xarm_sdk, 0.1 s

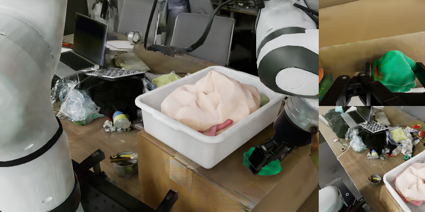R 412 -191 280, 10 33 -94, -96 29 0, 67. Camera -128 -343 721, 66 56 -50, 65 -76 0
arm.set_servo_cartesian([411.5, -190.8, 280.4, 179.9, 20.1, -106.9])
arm.set_gripper_position(676)

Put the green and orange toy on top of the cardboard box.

arm.set_servo_cartesian([411.4, -190.3, 274.3, 179.8, 20.2, -106.9])
arm.set_gripper_position(281)
